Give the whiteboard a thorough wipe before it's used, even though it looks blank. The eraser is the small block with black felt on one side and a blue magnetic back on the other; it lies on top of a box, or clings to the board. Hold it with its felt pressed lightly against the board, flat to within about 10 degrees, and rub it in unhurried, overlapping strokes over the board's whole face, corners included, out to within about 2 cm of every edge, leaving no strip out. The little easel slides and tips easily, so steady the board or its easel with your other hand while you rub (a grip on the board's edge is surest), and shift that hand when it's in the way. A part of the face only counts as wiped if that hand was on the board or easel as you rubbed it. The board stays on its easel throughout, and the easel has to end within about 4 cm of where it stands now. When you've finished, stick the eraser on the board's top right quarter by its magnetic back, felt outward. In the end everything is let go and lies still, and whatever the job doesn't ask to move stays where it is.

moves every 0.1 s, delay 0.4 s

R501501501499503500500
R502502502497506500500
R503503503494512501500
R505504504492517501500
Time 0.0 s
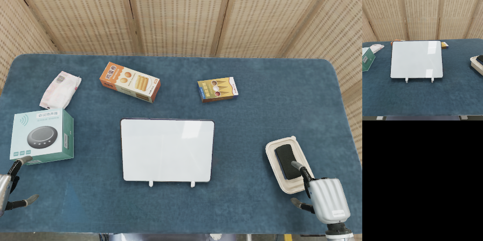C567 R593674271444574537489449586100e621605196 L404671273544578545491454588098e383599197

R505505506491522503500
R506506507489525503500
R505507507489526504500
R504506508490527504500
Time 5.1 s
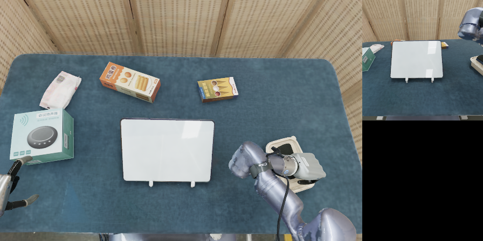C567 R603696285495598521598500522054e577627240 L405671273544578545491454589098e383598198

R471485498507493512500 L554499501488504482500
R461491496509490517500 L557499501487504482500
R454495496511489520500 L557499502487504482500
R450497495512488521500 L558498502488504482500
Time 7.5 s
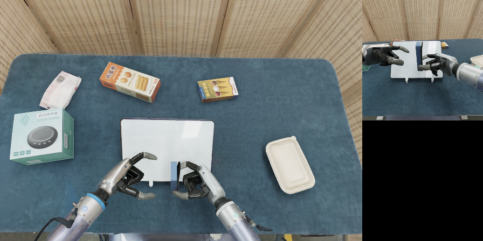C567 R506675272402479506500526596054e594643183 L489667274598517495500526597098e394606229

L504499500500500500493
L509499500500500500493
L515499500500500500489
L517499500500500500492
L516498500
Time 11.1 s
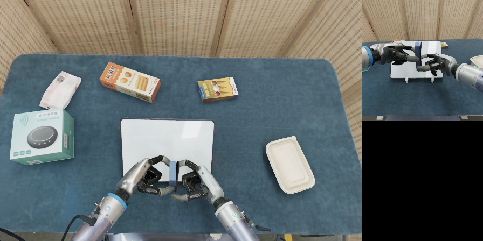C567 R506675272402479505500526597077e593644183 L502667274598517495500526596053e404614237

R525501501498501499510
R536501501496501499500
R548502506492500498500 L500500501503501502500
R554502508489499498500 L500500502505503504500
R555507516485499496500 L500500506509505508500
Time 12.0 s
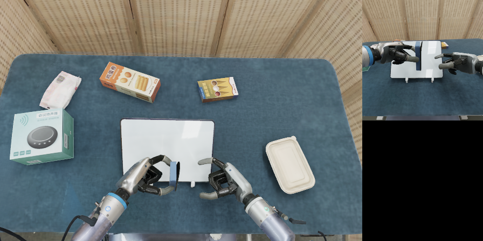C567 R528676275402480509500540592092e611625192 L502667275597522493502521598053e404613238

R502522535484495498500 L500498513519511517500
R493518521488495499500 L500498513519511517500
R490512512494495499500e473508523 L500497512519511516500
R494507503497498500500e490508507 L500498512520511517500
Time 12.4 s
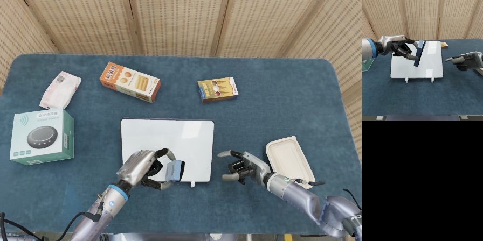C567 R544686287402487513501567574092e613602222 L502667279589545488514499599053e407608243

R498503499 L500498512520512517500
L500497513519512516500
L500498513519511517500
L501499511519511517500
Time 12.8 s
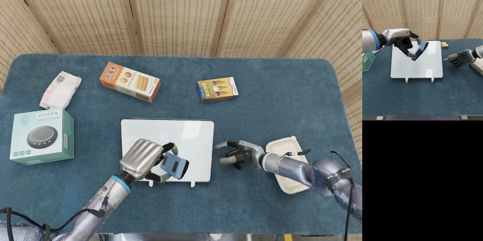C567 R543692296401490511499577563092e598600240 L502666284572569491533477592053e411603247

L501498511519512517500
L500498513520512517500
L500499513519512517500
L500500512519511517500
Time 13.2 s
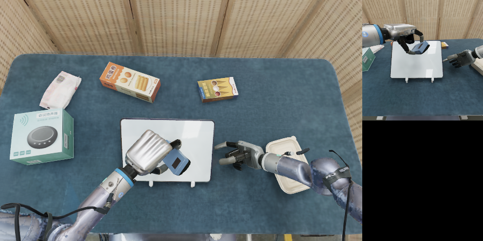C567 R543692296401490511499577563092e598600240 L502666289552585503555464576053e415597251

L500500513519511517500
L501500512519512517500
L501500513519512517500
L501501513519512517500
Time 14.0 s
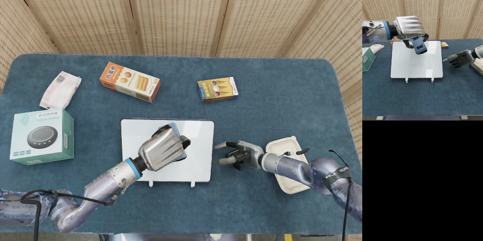C567 R543692296401490511499577563092e598600240 L502665300513589544591471530053e424590256

L501503510514509513500
L501503508510506509500
L501503504506504506500
L500501502503503503500
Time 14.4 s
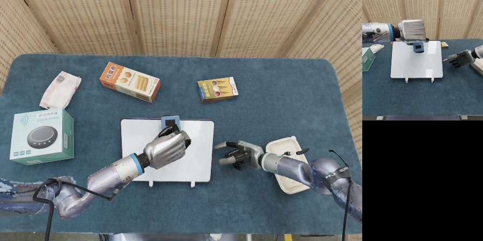C567 R543692296401490511499577563092e598600240 L501666306502575566599490509053e429588257

hold
hold
hold
hold
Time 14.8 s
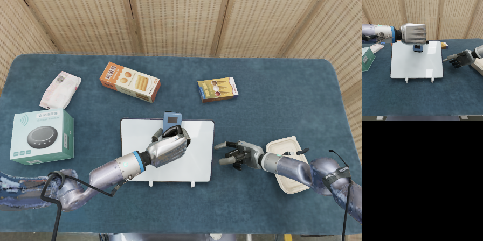C567 R543692296401490511499577563092e598600240 L502667309499566575600501500053e432588258

R498500500500500500482 L500500501
R496500500500500500482 L500501502
R491500499500500500471 L500503503
R488500499500500500480 L501505502
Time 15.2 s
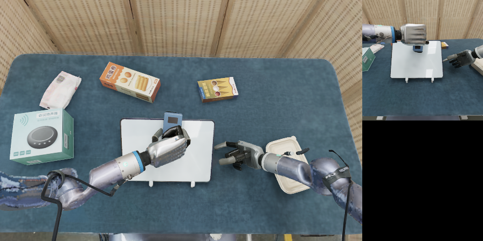C567 R543692296401490511499577563092e598600240 L502667309500566575600501499053e432588258

R487499500500500500473 L501506502
R488499500500500500480 L500506503
R487499500500500500494 L499504502
R487500500 L499504501
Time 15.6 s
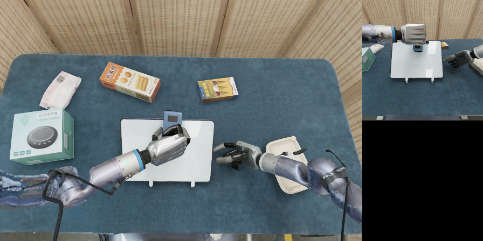C567 R540693296401490511499577563061e597600241 L502667310500565576600501499053e432588258

R490500500 L499503500
R493500500
R497500500499500500466
R499499500499500501466
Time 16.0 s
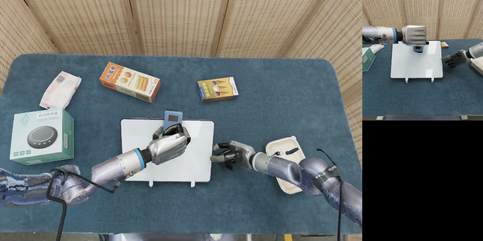C567 R535692296401491510499577563036e596599242 L502669311500565576600501499053e432590258

hold
hold
hold
hold
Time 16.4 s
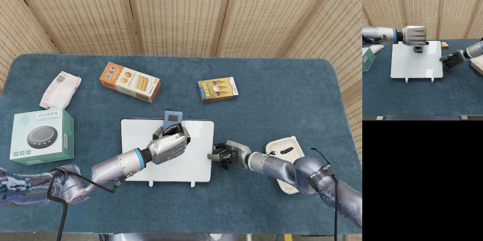C567 R532692296401490510499578563005e595599243 L502669311500565576600501499053e433590258

hold
hold
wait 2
L501504501
L501508503
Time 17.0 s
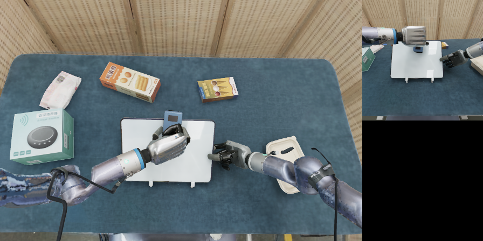C567 R533692296401490510499578563004e595599243 L502670311500565576600501499053e432590258

L500510498
L500511493
L500515485
L499518480
L499521476
L499520477
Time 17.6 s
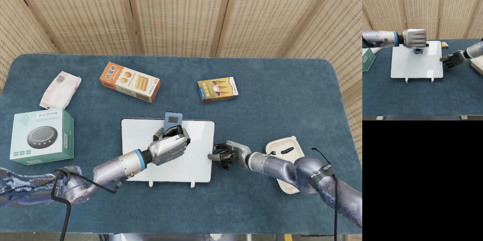C567 R533692296401490510499578563004e595599243 L502673310500565576600501499053e433593258

L499521476
L499521476
L498519478
L498516481
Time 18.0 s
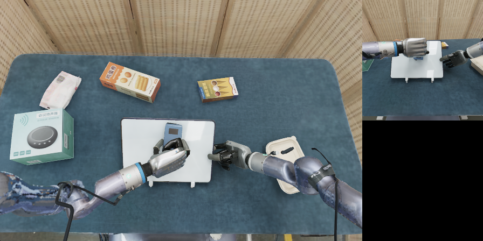C567 R533692296401490510499578563004e595599243 L502679302500565576600501499053e432600257

L499514485
L499508491
L499506494
L499506494
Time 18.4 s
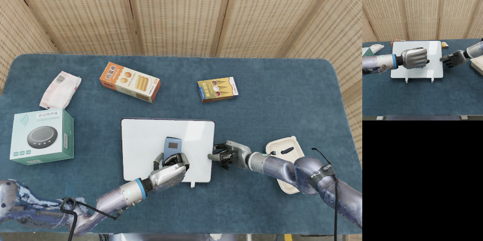C567 R533692296401490510499578563004e595599243 L502687294500565576600501499053e431608255

L499507493
L499506495
L499505495
L499505494
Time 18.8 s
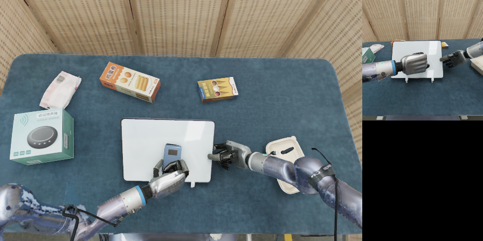C567 R533692296401490510499578563004e595599243 L502690289500565576600501499053e431612254

L499505495
L499504496
L499502499
hold
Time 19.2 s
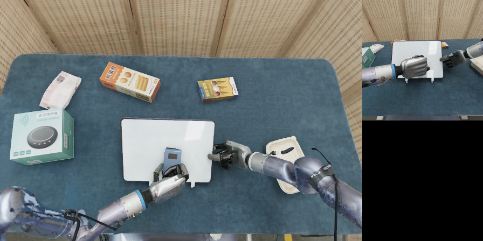C567 R533692296401490510499578563004e595599243 L502692287500565576600501499053e431614253

hold
hold
L499504496
L499508491
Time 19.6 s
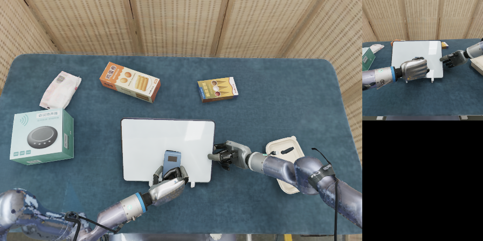C567 R533692296401490510499578563005e595599243 L502693285500566575600501499053e430616252

L500503491
L500494496
L504481515
L509473532
L512468539
L512469536
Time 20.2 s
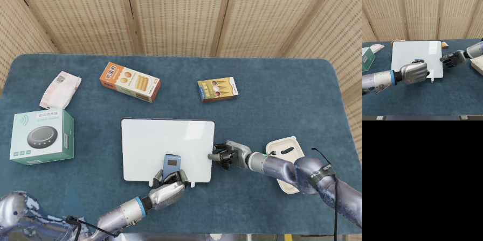C567 R533692296401490510499578563005e595599243 L501695282500566575600501499053e430616251

L512469536
L512469537
L512469537
L512469537
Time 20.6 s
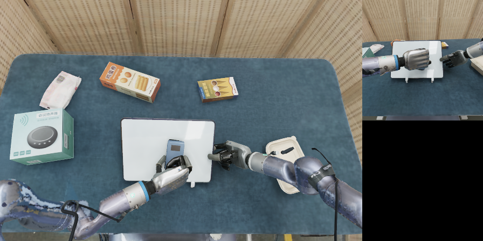C567 R533692296401490510499578563005e595599243 L505685294500566575600501500053e432606256

L508484521
L504499505
L501512492
L499514489
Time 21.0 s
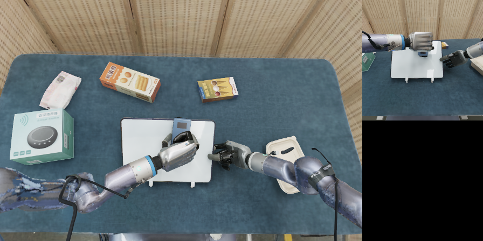C567 R533692296401490510499578563005e595599243 L509673309500567575600501500053e435595258

L500517483
L500520478
L499523474
L498522475
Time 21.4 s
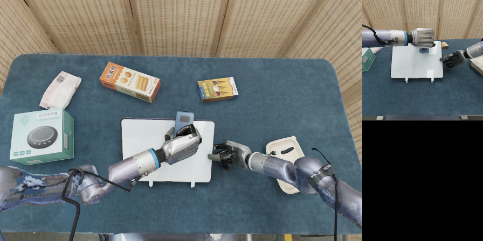C567 R533692296401490510499578563005e595599243 L511672311500565576600501499053e437595259

L498522475
L498522474
L499523474
L499522475
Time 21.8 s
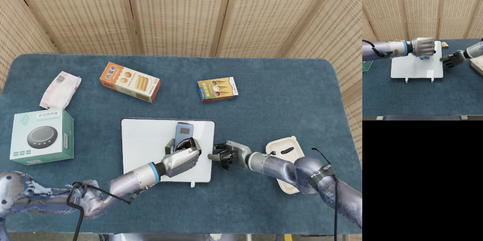C567 R533692296401490510499578563005e595599243 L511679303500564577600501499053e436602257

L499521476
L498520477
L499516482
L499511488
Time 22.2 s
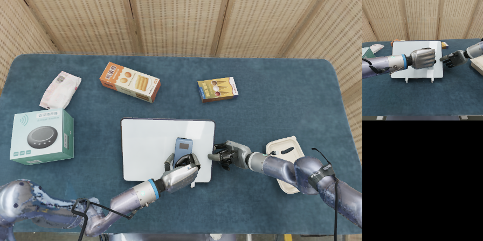C567 R533692296401490510499578563005e595599243 L510687293500565576600501499054e436610255

L499500495
L499494497
L509482515
L519473531
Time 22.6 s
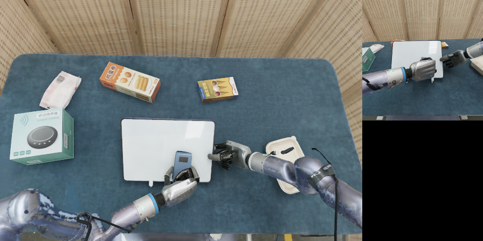C567 R533692296401490510499578563005e595599243 L510694285500565576600501499054e436617252

L524467537
L524470534
L524470535
L523469536
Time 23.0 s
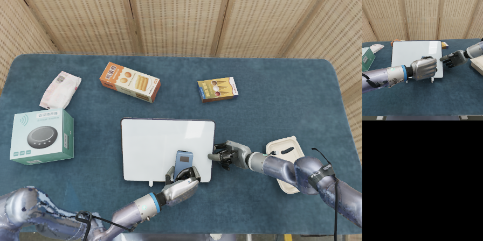C567 R533692296401490510499578563005e595599243 L512691287500566575600501499054e436614254

L523469536
L523469536
L514484521
L505498505
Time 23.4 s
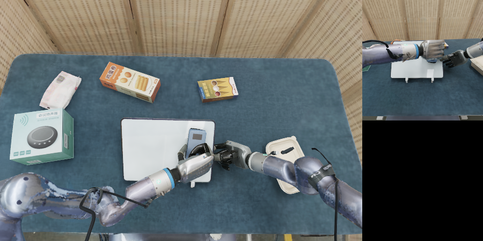C567 R533692296401490510499578563005e595599243 L522679302500566575600501500054e442603258

L500510495
L499510496
L499509493
L499510490
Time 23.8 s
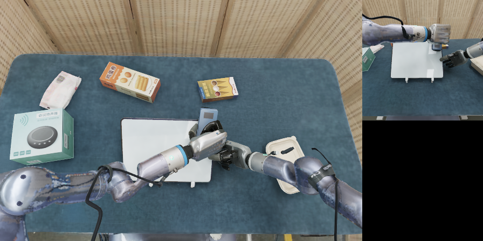C567 R533692296401490510499578563005e595599243 L528670313500565576600501500054e447596259

L498512489
L498507493
L498506494
L498507494
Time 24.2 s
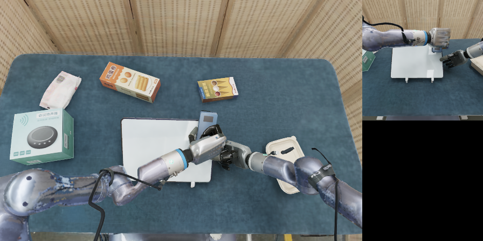C567 R533692296401490510499578563005e595599243 L528673311500564576600501499054e447599259

L499507493
L498508492
L498508492
L499506495
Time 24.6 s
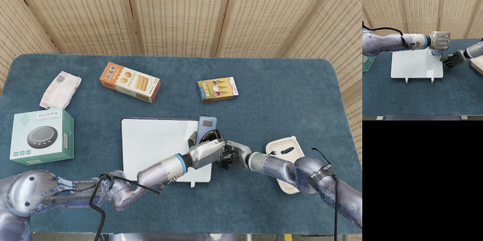C567 R533692296401490510499578563005e595599243 L528675309500565576600501499054e447601259

L499504497
L499503498
L499503498
L499503498
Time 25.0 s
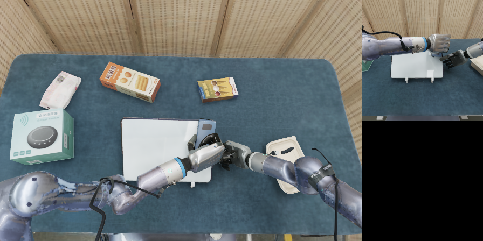C567 R533692296401490510499578563005e595599243 L528676307500565576600501499054e446602258

L499503498
L499503498
L499502499
L499502499
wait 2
L500497499
L500492499
R500500500500500500530 L493490500
R500500500500500500530 L486488502
R500501500500500499517 L469486504
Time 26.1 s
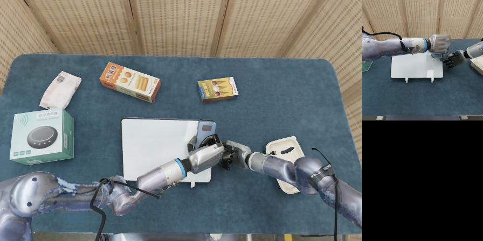C567 R533692296401490510499578563005e595599243 L528677306500565576600501499054e446602258

R500501500500500499505 L457484504
R501497504 L447485507
R501494507 L445486508
R502487517 L444487509
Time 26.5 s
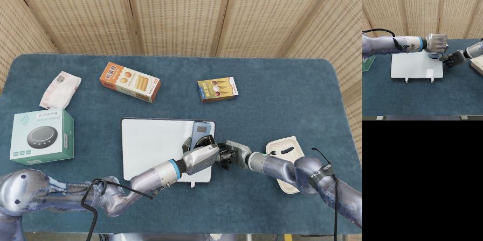C567 R532692296401490510499578563024e595599243 L522676305499567574600502499054e442599258

R503483523 L445488508
R502479527 L444488509503501500500
R500478527 L444488509503502500500
R498478526 L454490508503502500500
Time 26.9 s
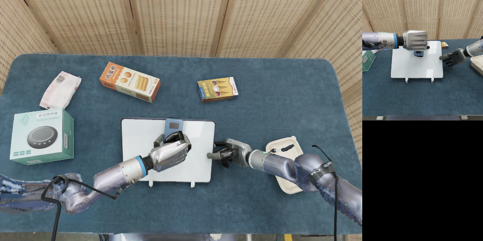C567 R533690298401490511499578562025e593598244 L499673306499568574600502500054e427593256

R497481523 L463493507503501500500
R497487515 L481494505502501499500
R498492510 L492495504
R499498504500499500473 L501494503502502499500
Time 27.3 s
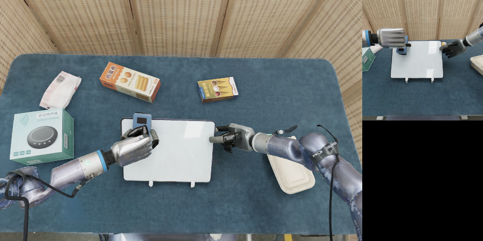C567 R534681310401490512499578563025e587594248 L476671309499568574600502500054e417589252

R499501500500499500473 L502495502
R499502498500500499495 L504495501
R500502499 L504495501
R500501499 L504495501
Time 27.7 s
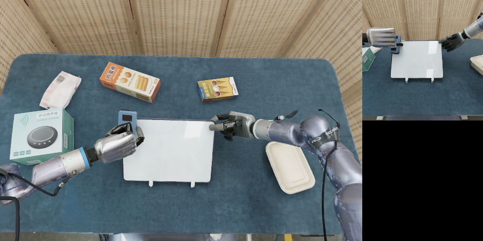C567 R533676317401490511499578563016e583594250 L467670311499567574600502500054e413589250

L503496501
L502497501
L501498501
hold
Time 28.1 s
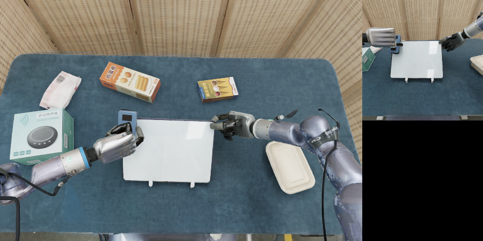C567 R533676317401490511499578563004e583594250 L467670311499567574600502500054e413589250

hold
hold
L500504502
L500508504500501500500
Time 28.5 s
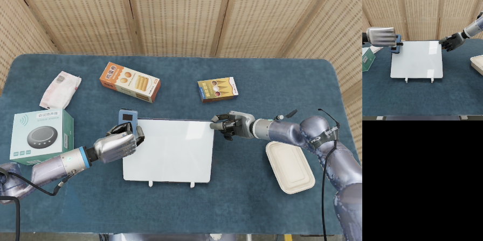C567 R533676317401490511499578563004e583594250 L467670311500566575600501499054e413589250

L500512499
L499512495
L498517485
L498524476
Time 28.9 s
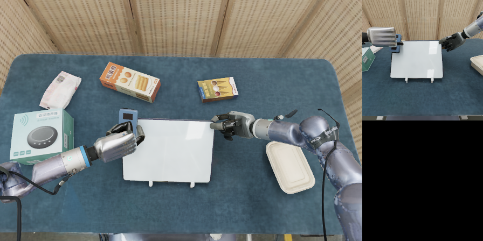C567 R533676317401490511499577563004e583594250 L468670312500566575600501499054e414590251

L498528471
L497527472
L497526472
L497526471
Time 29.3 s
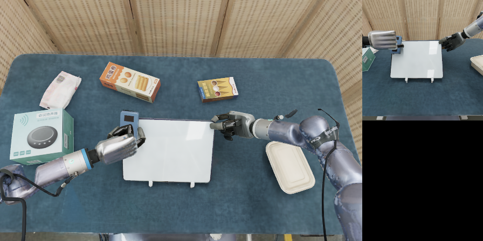C567 R533676317401490511499577563005e583594250 L468673310501564577600501498054e413595250

L497526471
L497525472
L497525473
L497525473
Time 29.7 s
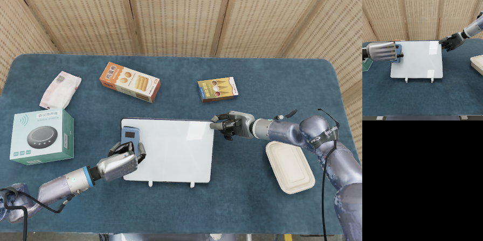C567 R533676317401490511499577563005e583594250 L468682300501564577600501498054e411601247

L497520478
L497516483
L498505491
L498497495
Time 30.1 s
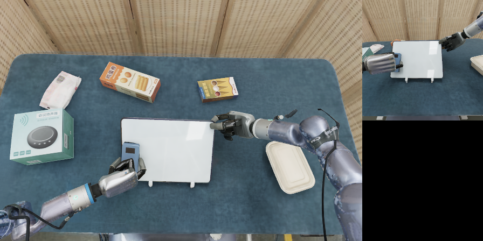C567 R533676317401490511499577563005e583594250 L468690290501565576600500498054e409609244

L503484513
L508475529
L511470537
L511472535
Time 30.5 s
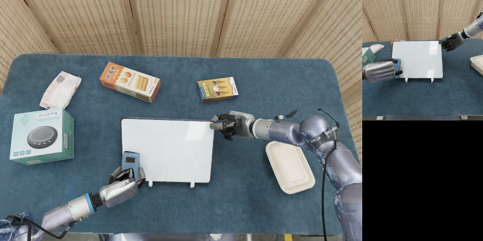C567 R533676317401491511500577563005e583594250 L467694284501566575600501498054e408611242

L511472535
L511471535
L511471535
L510471536
